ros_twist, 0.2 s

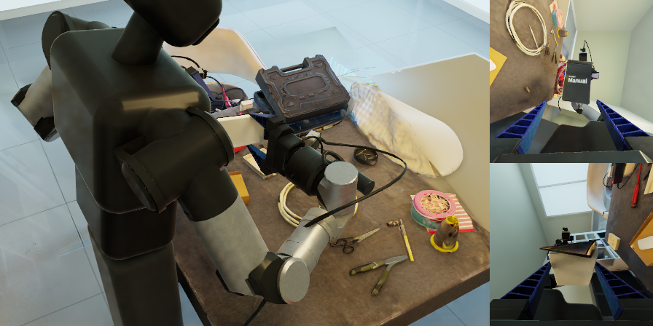R 292 61 286, -7 100 1, -10 1 -99, 83. L 225 155 299, 39 -87 -29, 18 -24 95, 102. Camera -250 -803 1019, 40 66 -63, 86 -52 0

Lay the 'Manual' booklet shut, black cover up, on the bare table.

right_twist: {linear: {x: 0.006, y: 0.070, z: 0.051}, angular: {x: 0.58, y: -0.32, z: -0.06}}
right_gripper: {position: 0.042}
left_twist: {linear: {x: 0.022, y: -0.069, z: 0.049}, angular: {x: -0.32, y: -0.65, z: -0.11}}
left_gripper: {position: 0.103}
